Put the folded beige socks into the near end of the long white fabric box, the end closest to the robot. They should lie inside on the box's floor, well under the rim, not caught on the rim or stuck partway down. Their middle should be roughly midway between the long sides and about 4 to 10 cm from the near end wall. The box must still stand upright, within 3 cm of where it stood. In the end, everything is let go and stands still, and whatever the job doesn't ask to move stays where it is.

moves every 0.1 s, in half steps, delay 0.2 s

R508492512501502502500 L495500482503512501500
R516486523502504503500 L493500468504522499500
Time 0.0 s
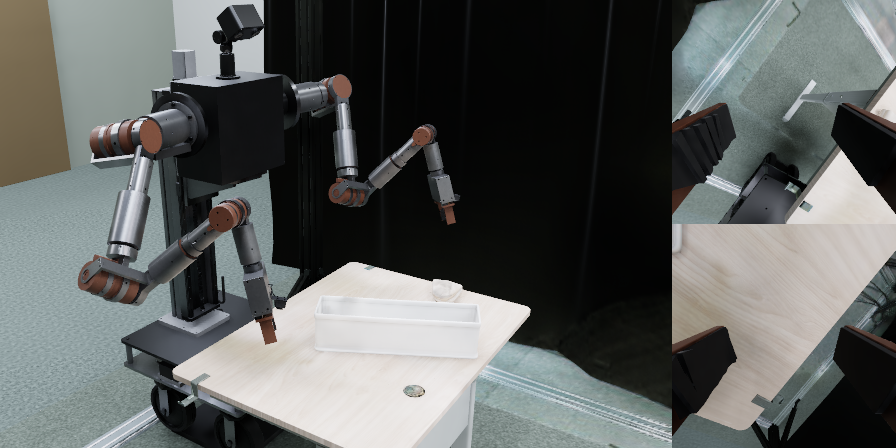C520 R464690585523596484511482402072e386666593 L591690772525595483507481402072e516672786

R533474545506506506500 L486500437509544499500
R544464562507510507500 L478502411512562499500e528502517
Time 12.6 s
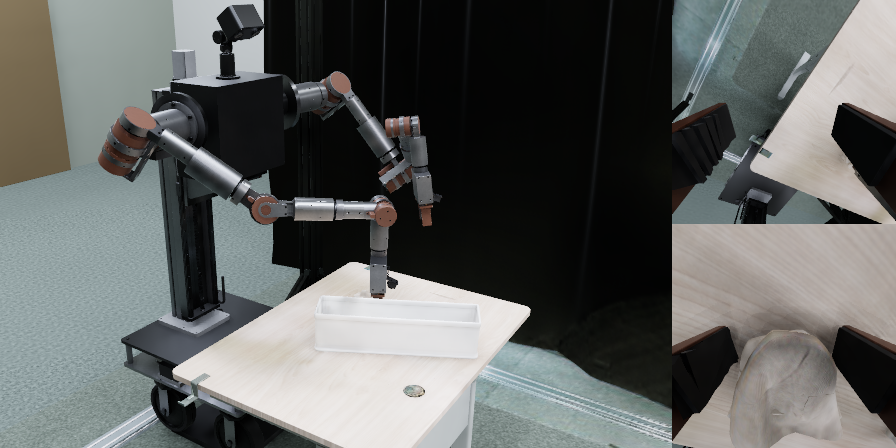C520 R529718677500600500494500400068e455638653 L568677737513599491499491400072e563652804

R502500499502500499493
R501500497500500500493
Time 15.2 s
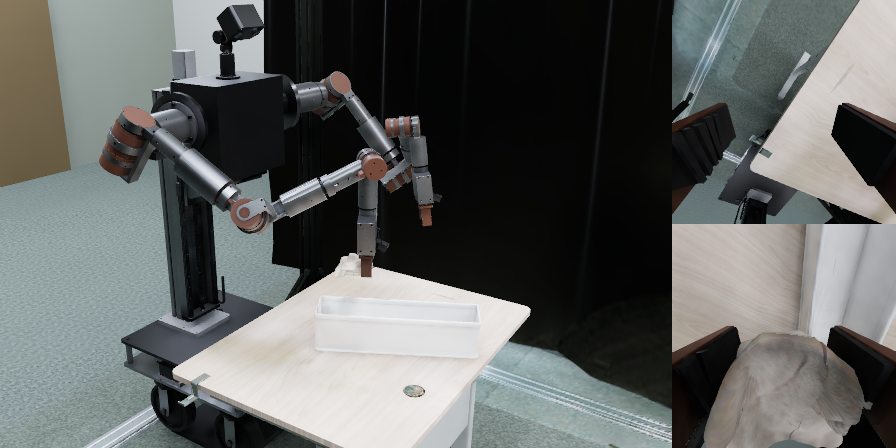C520 R518681645501600500492500400059e450638623 L568677737513599491499491400072e563652804

R478516440
R485512460
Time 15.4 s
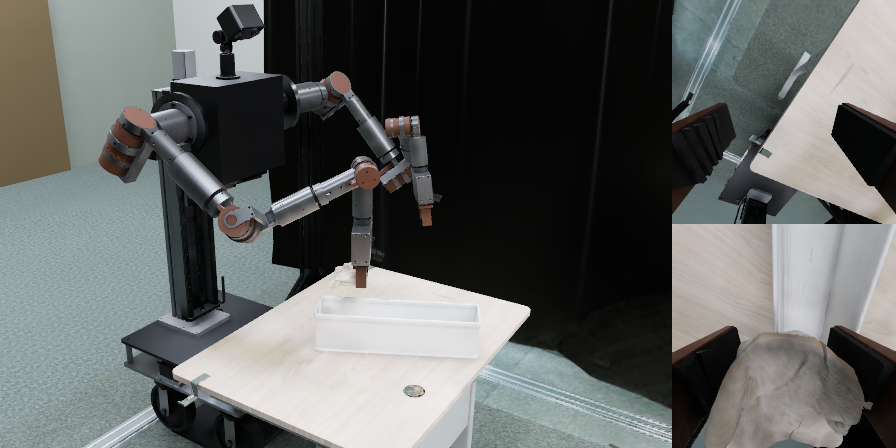C520 R515683636501600500491500400059e446640617 L568677737513599491499491400072e563652804

R493506483
R498502494
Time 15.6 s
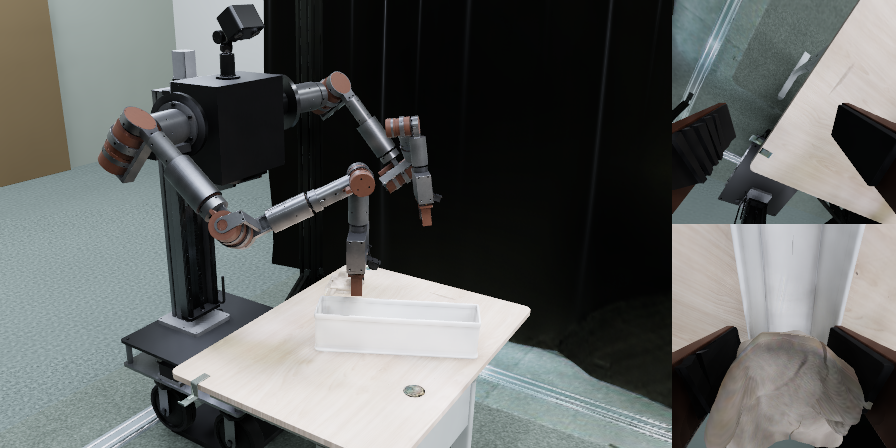C520 R513684632501600500490500400059e444641614 L568677737513599491499491400072e563652804

hold
hold
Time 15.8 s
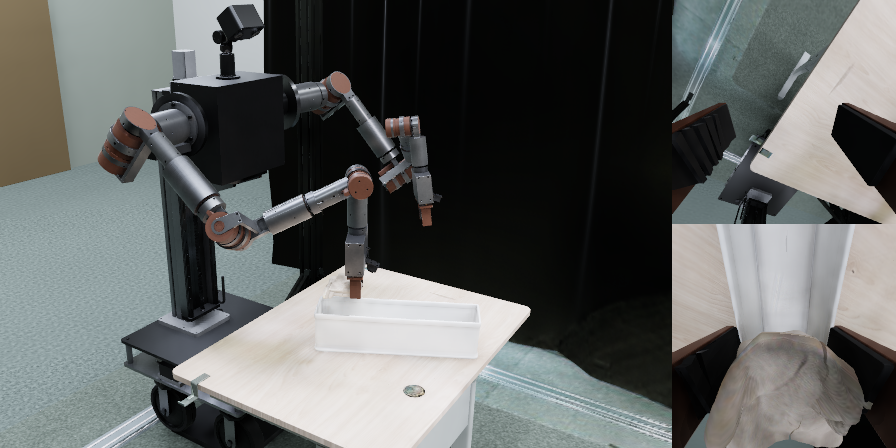C520 R513685630500600499490499401059e443641613 L568677737513599491499491400072e563652804

hold
R503516501
R504534499
R503548501
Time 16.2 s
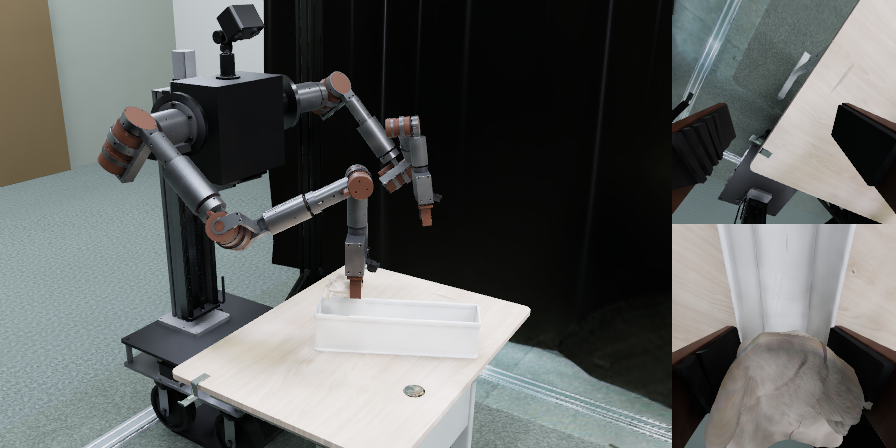C520 R513686631501600500490500401059e443642613 L568677737513599491499491400072e563652804

R503556501
R501560502
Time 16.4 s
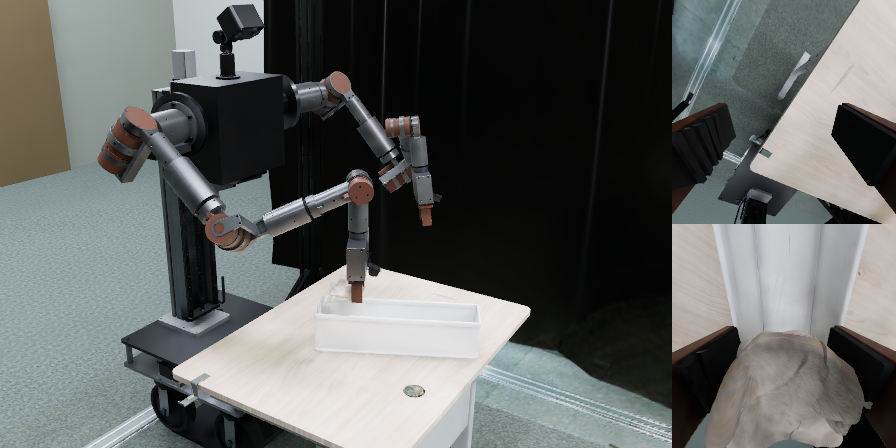C520 R514690631501600500490500401059e442643614 L568677737513599491499491400072e563652804

R500560500
R500550500
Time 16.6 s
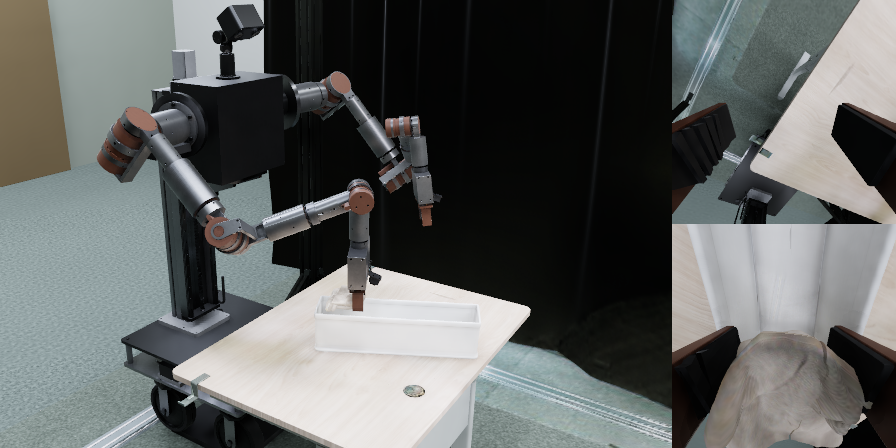C520 R514695631501600500490500401059e441645614 L568677737513599491499491400072e563652804

R503540501
R504534499
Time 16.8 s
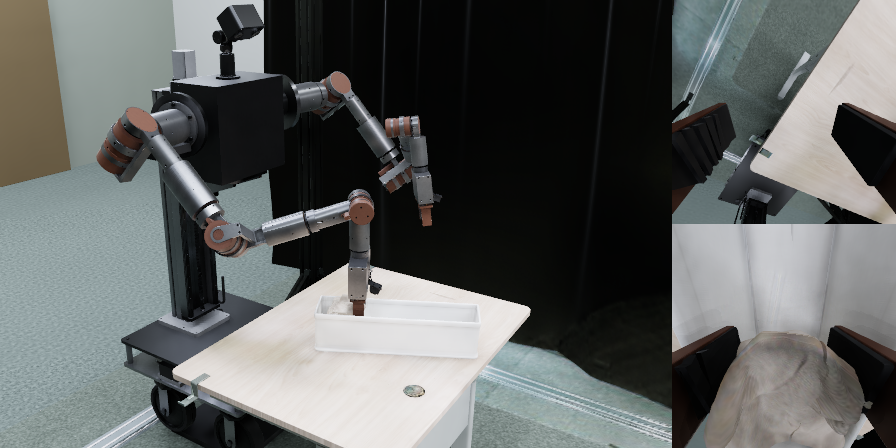C520 R515702631501600500490500401059e440647616 L568677737513599491499491400072e563652804

R504530499
R503516501500500500514
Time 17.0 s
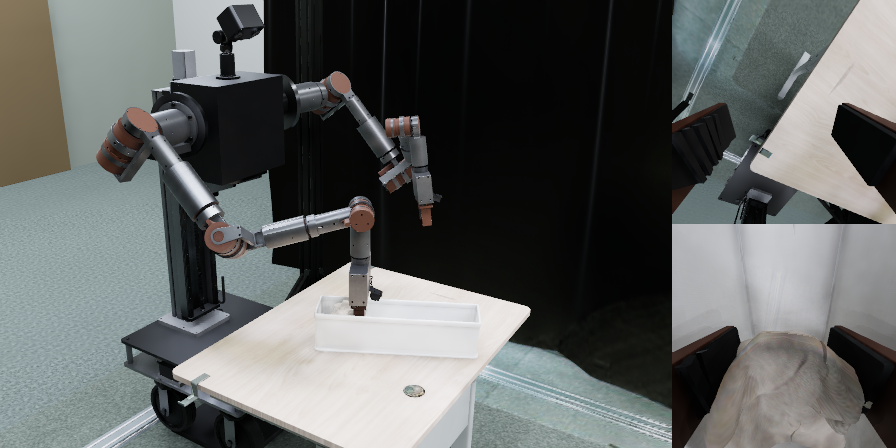C520 R515706631501600500490500401059e440648616 L568677737513599491499491400072e563652804

R500504500500500500509
hold
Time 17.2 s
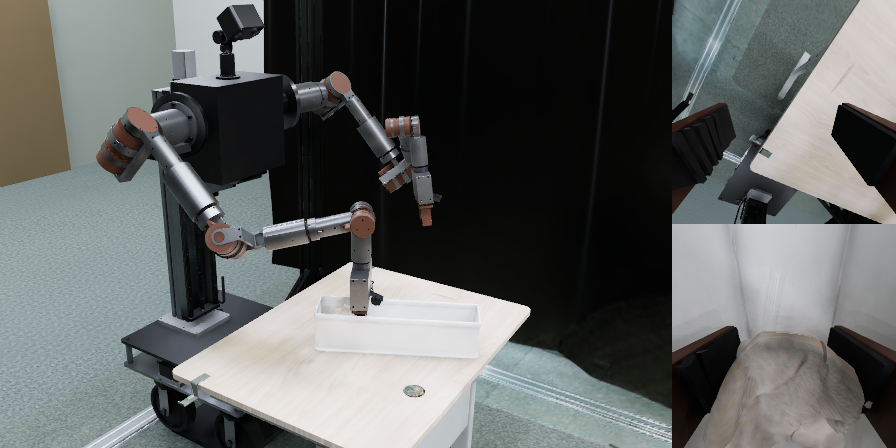C520 R516708631501600500490500401068e440648617 L568677737513599491499491400072e563652804

hold
hold
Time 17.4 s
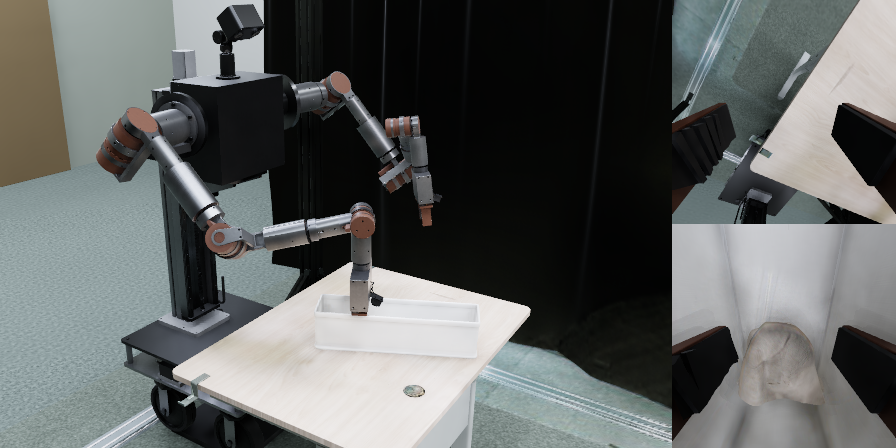C520 R516708631501600500490500401068e440648617 L568677737513599491499491400072e563652804

hold
hold
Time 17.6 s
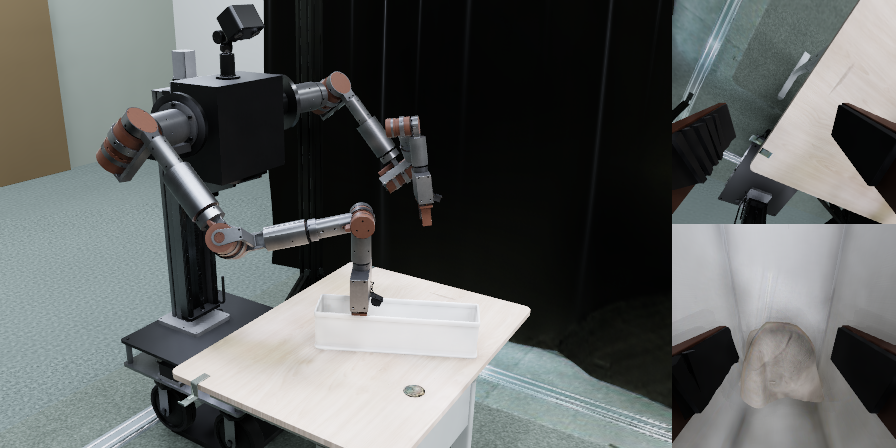C520 R516708631501600500490500401068e440648617 L568677737513599491499491400072e563652804

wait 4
R500482500
R500462500
R500436500
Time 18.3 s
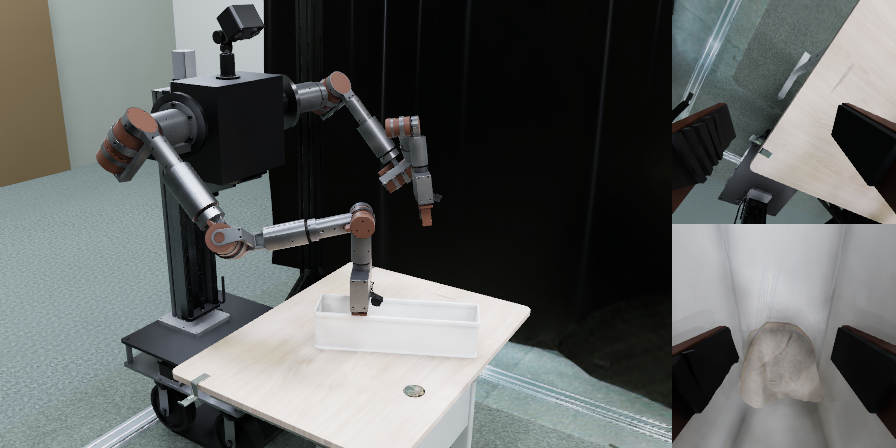C520 R515708631501600500490500401068e440648617 L568677737513599491499491400072e563652804

R502416499
R494408499500500500504
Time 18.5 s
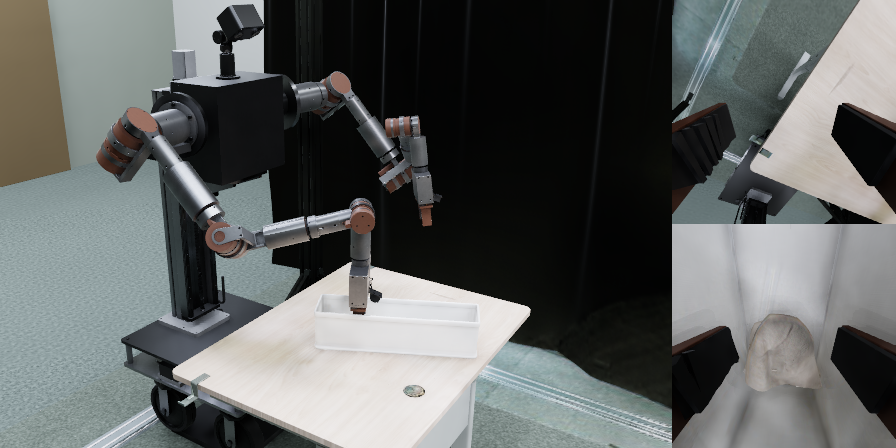C520 R514701631500600500491500400068e441646616 L568677737513599491499491400072e563652804

R484406501
R462420501
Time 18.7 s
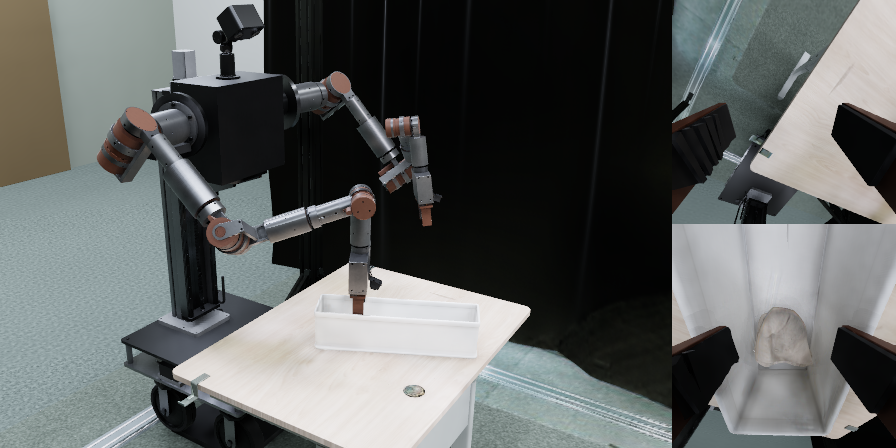C520 R514692631499600500491500400071e443643615 L568677737513599491499491400072e563652804

R443436502
R452458501
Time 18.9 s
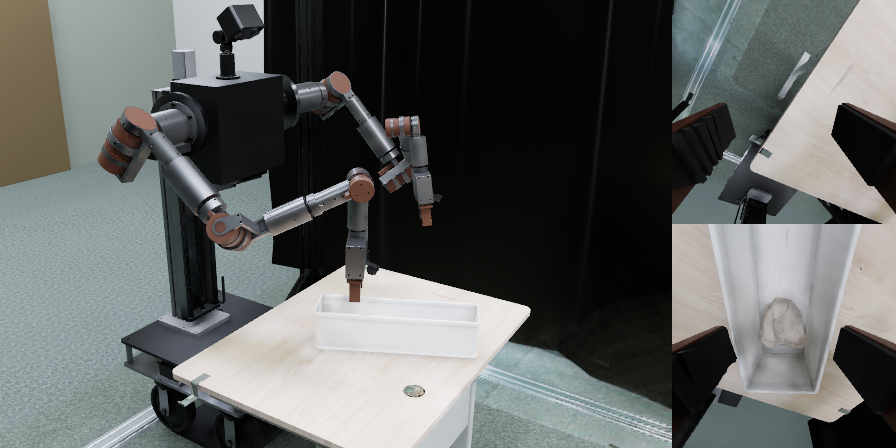C520 R510682631500600500491500400072e443642612 L568677737513599491499491400072e563652804

R468474500
R486488500
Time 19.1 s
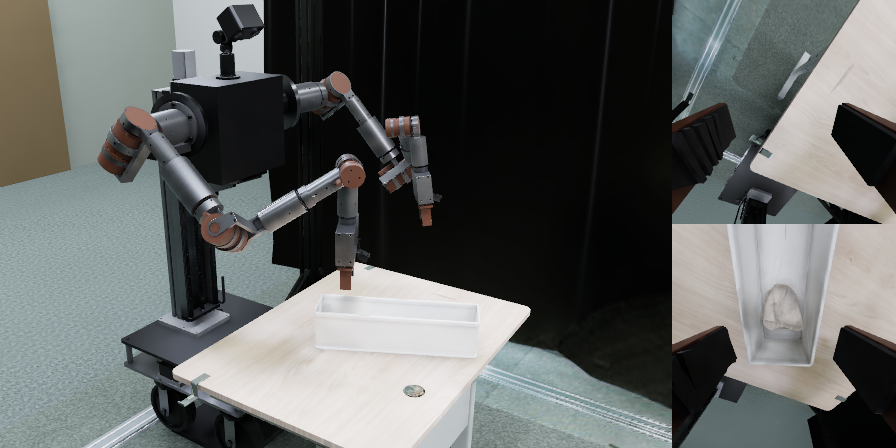C520 R505677632500600500491500400072e441642610 L568677737513599491499491400072e563652804

hold
hold
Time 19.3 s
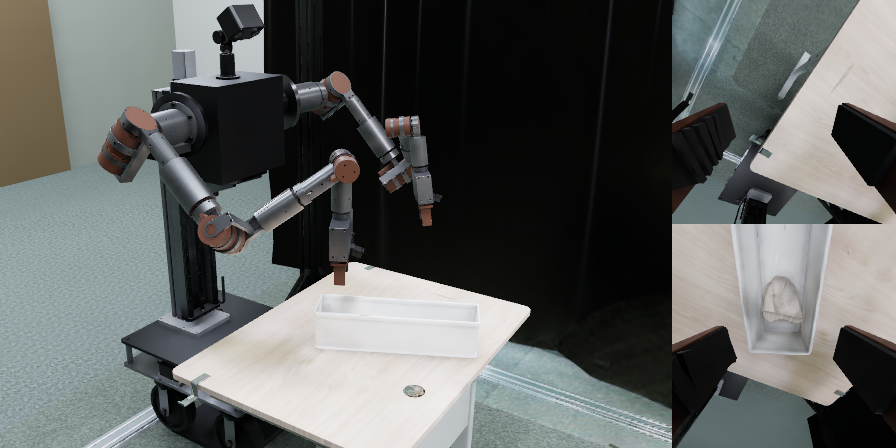C520 R503675632500600500491500400072e441642609 L568677737513599491499491400072e563652804

hold
hold
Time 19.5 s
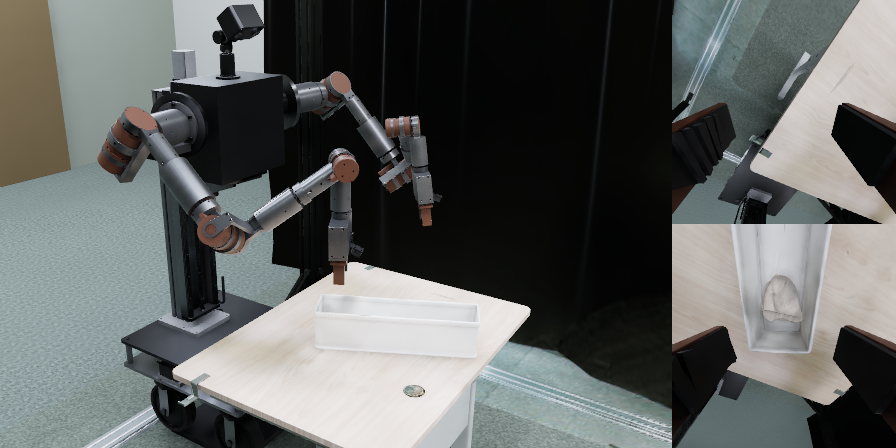C520 R503675632500600500491500400072e440642609 L568677737513599491499491400072e563652804

hold
hold
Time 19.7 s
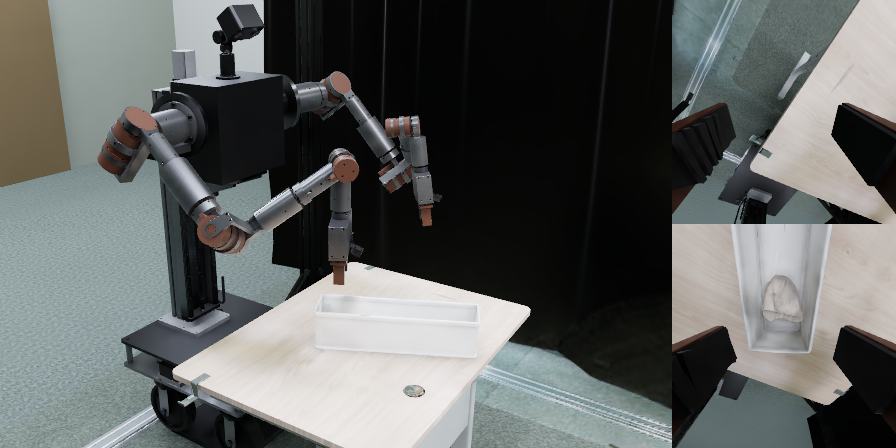C520 R503675632500600500491500400072e440642609 L568677737513599491499491400072e563652804

hold
hold
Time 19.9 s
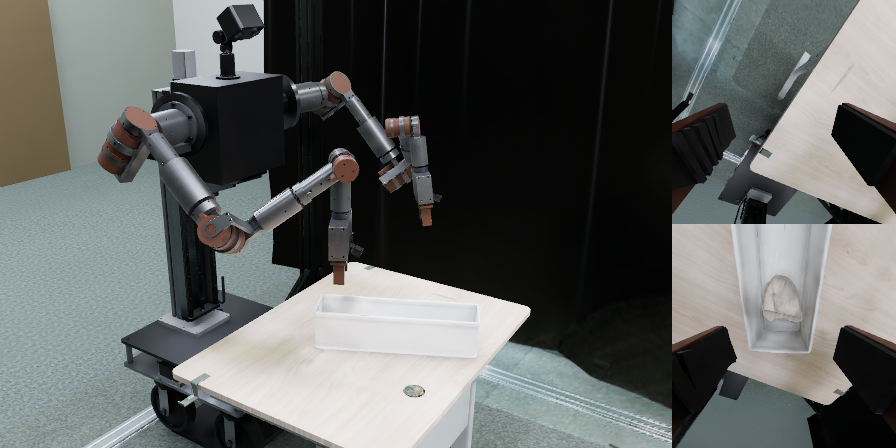C520 R503675632500600500491500400072e440642609 L568677737513599491499491400072e563652804

hold
hold
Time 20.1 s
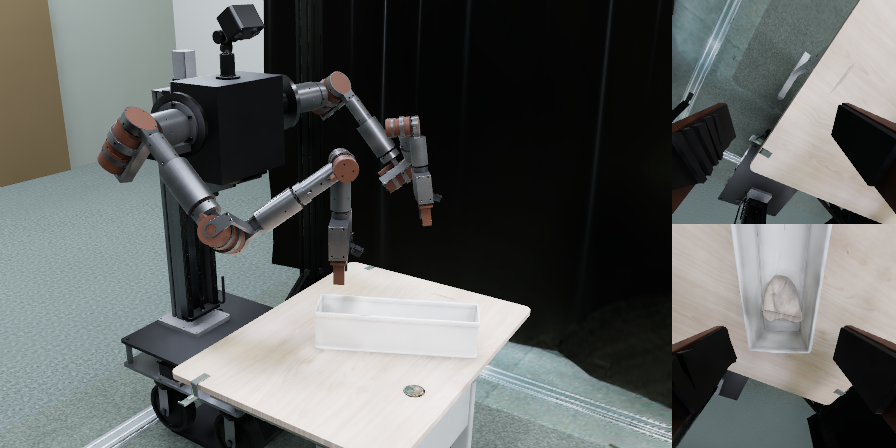C520 R503675632500600500491500400072e440642609 L568677737513599491499491400072e563652804

hold
hold
